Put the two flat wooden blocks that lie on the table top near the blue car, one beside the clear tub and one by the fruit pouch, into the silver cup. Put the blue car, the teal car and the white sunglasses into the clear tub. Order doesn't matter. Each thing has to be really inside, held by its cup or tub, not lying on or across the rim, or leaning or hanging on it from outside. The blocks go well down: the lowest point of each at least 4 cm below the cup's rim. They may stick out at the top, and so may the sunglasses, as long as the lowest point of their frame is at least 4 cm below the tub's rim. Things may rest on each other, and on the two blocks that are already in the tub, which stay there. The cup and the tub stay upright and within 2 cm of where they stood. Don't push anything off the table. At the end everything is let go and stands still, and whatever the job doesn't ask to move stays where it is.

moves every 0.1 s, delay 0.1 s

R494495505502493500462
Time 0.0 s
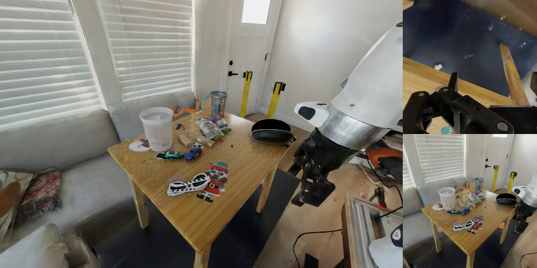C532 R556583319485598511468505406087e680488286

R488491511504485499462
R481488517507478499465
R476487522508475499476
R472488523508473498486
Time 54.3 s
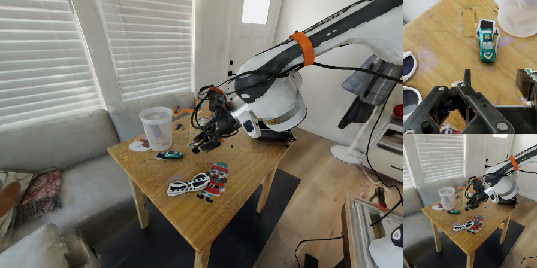C532 R493582363428569504505499600059e624487312

R482492504499499503500
R487492503
R492493501
R497495499
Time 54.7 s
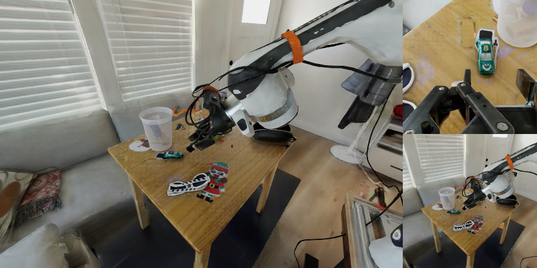C532 R488580365426567503504500600059e622488313

R501497499
R503499499
R504500499
R504500499
R504500499
R504500499
R504500499
R503500499
R503500499
R503500499
R503499499
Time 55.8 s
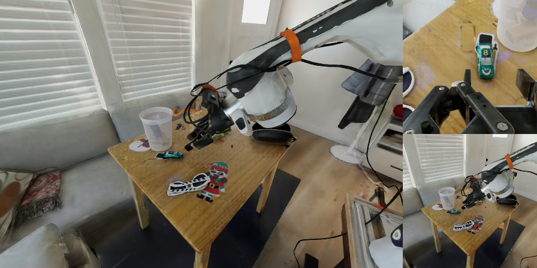C532 R488580364426567503504500600059e622488313

R503499499
R502498499
R501498499
hold
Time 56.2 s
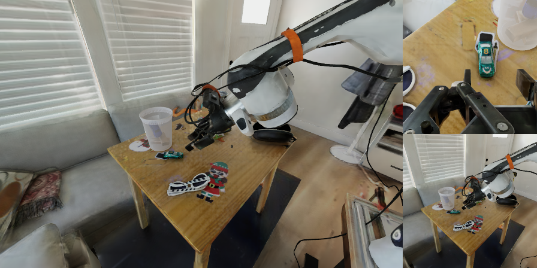C532 R488580364426567503504500600059e622488313

hold
hold
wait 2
R491508501500498500500
R483514501500497500500
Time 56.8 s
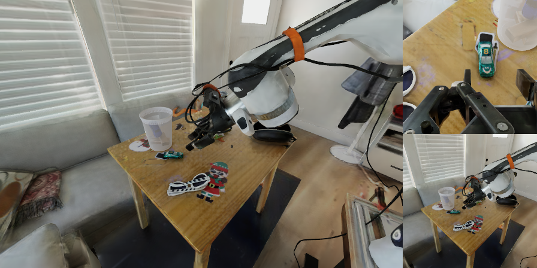C532 R488580364426567502503500600059e622488313

R477521503500497500500
R471526506500497500500
R469528507
R469527508
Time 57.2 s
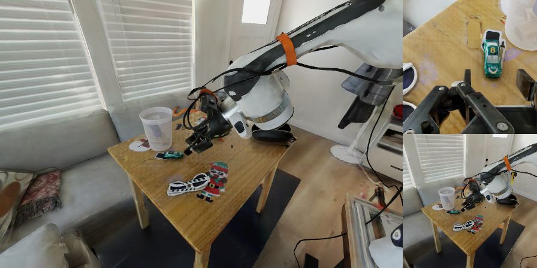C532 R485585363427568499499500600059e618489313

R472523508
R474519507
R479513507
R483508507
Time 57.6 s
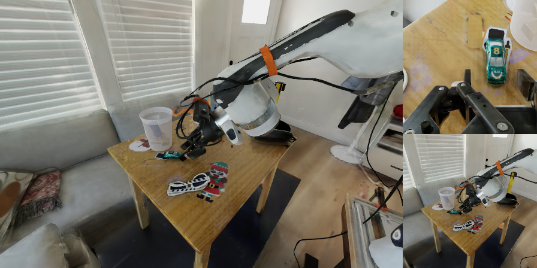C532 R481590363427568498498500600059e613492315

R486504507501502502480
R488503507500502502480
R489503506500502502483
R491504506501502501494
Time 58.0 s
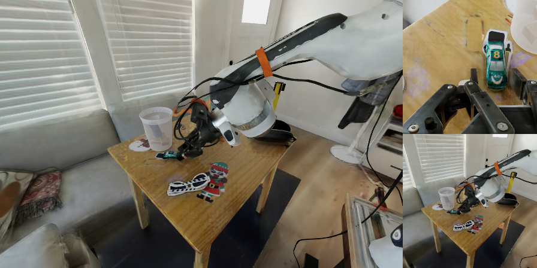C532 R479591363426567498499501600038e611493315

R493504505
R496503503
R498501502
hold
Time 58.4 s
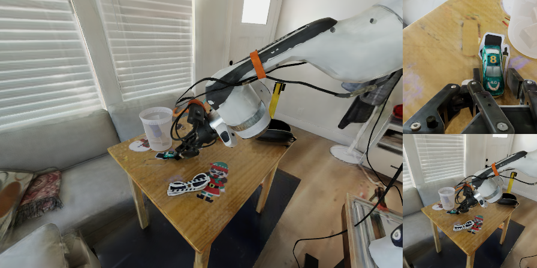C532 R477592365426567500500500600039e609495316

R502498500
R502498499
R502499499
R502499498500499500461
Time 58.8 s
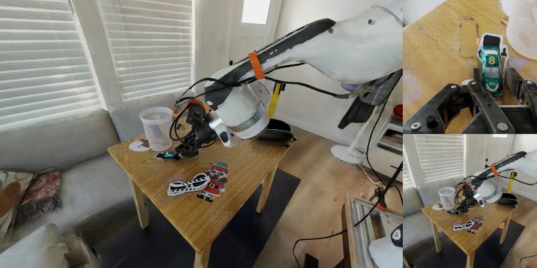C532 R477592365426567500500500600039e609495316

R502499498500499500461
R502499498499499500464
R502499498499500500474
R502499498499500500474
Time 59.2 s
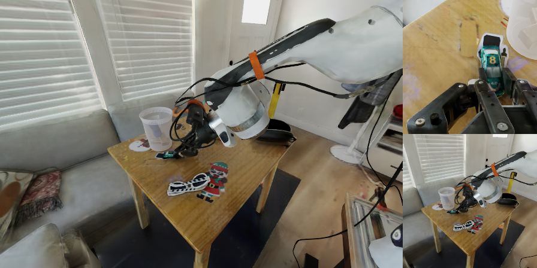C532 R477592365426567500500499600026e609495316

R502499498499500500474
R502499498
R502499498
R502499498
R502499498
R502487498
R502475498
R510465496506496497490
R518460493512492493490
R525459490517490491490
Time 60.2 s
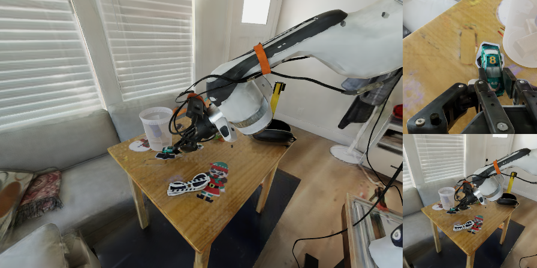C532 R478584365427568502497495600026e613492315

R528459489519489489490
R528459491520488489490
R526459494520488488490
R522459497519488488490
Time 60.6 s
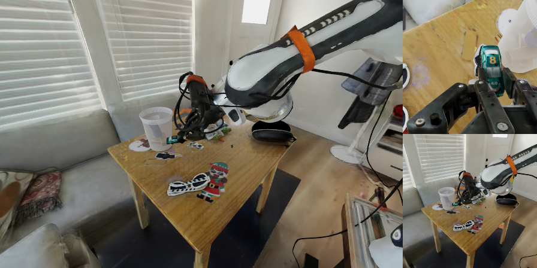C532 R484570363433574508483475595026e623487312

R518458501518488487490
R510457506518487487490
R502456510518487487490
R490456517519487487490
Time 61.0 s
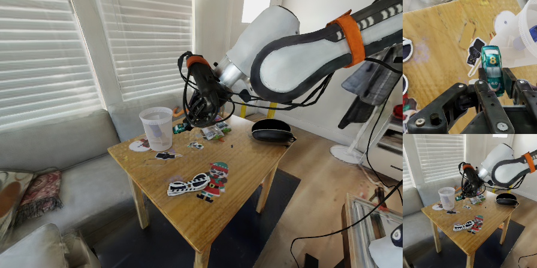C532 R489558363442580513467462586026e631485311

R481458522519487486490
R472464526519486486490
R464469531520485485490
R457477535520484484490
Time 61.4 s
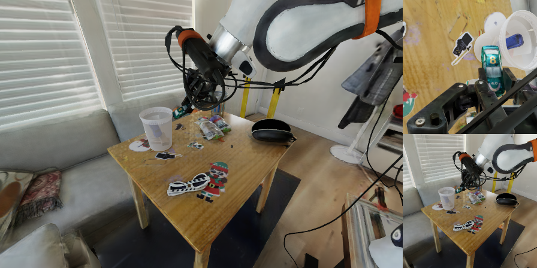C532 R487545367449584518450454574026e629485312

R452482539521484484490
R448487541520484483490
R447491541520485483490
R455496533516489487490
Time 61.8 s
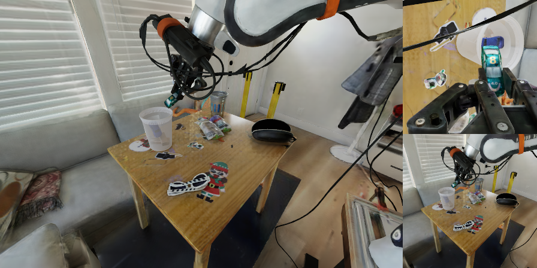C532 R478539375459588524433453557026e617490314

R457500530515490488490
R461503527513490489490
R465502526513490489490
R468502523511492491490
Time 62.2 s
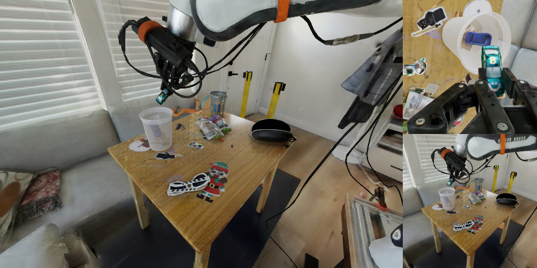C532 R470539380465589529423455546026e604498316

R472506520510493492490
R476509516509494493490
R479510514509494494490
R482511512508495494490
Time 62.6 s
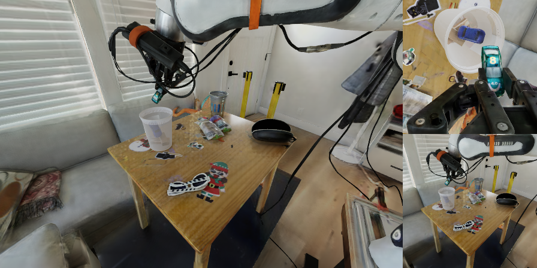C532 R466540384468589532418457539026e596505319

R484510511508495494490
R485510510508495494490
R486510510507495495490
R487508509506496496490
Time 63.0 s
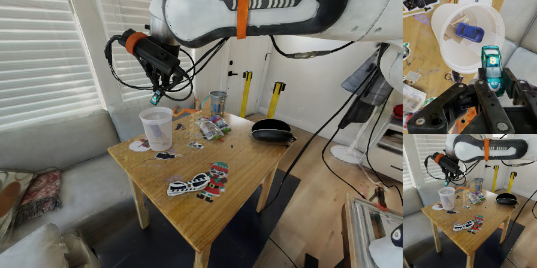C532 R464542385471589534415459534026e593509320

R489506508505497497490
R491505506505498498490
R492504505504498498490
R493504504504498498490
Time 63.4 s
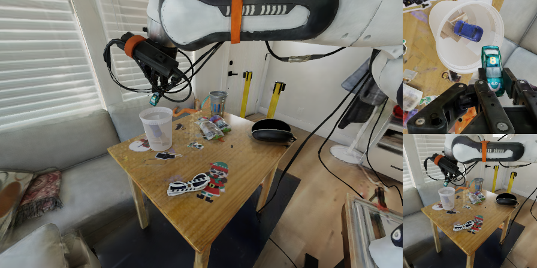C532 R463543386471589535414460533026e591512321

R493503503504499498490
R494501503
R495498501
R498496500
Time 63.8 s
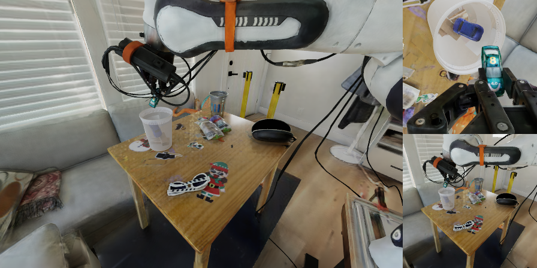C532 R461545387473589537413461530026e589514321

R500496500
R501497500
R502499499
R501501499
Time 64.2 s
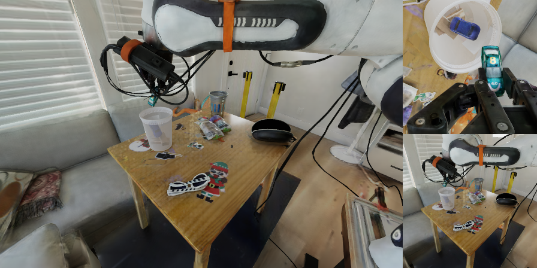C532 R461543388472588538414460530026e588515322

R501502498
R501502499
R501502499
R501501499
R501501499
R501501499
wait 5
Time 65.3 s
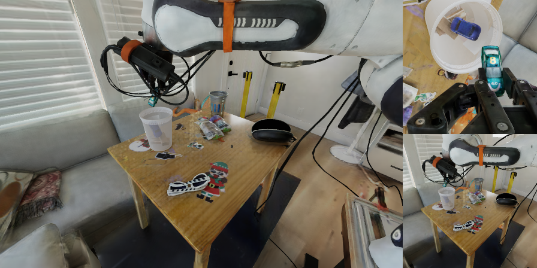C532 R461544387473589538413460530026e588515321

hold
R502503498502493497490
R503506498505486494490
R504509498508481491490
R503509498509478489490
R503509497510476489490
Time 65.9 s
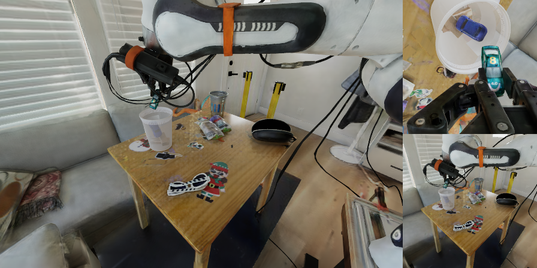C532 R461547387475589538407467516026e589514321

R503509498510476488490
R503511498510476488490
R503513499510476488490
R503518499509479490490
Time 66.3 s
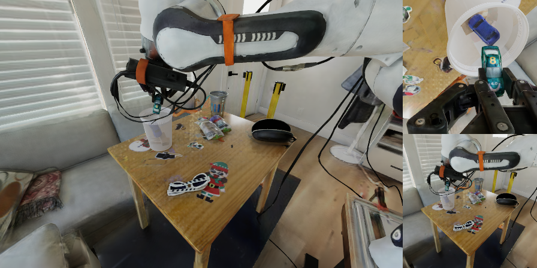C532 R462551386477588541403479491026e589513320

R503522500507482492490
R503524500505487495490
R503524500503492497490
R504521500502495499490
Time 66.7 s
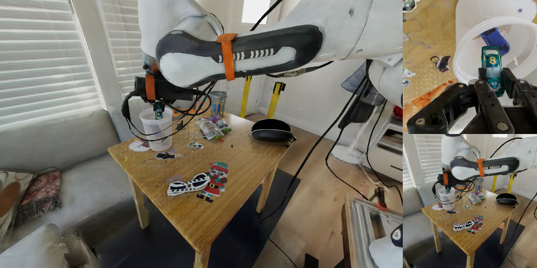C532 R462559386478588542403487477026e590512319

R503518500501497500490
R503509501501498501514
R502502501501498501508
R502497502502499501508
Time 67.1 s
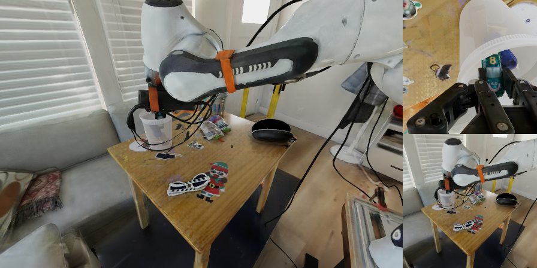C532 R462565385478588542404488476033e591511319

R502495502
R501495502
R501496502
R501497502
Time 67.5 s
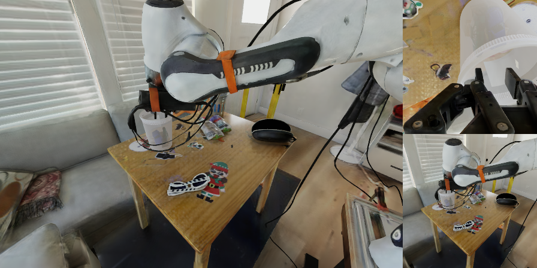C532 R463564385478588542404488475033e591510319

R501498502
hold
hold
R500489501
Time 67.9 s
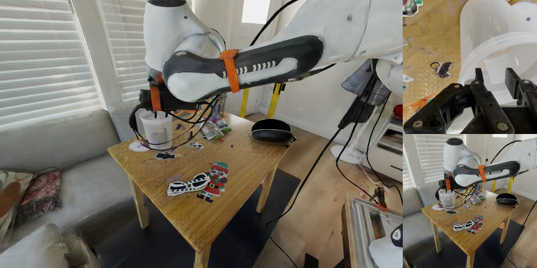C532 R463564386477587543404487475033e592509319

R499479501
R503471495496505503500
R507466490492510505500
R514475480488516507540
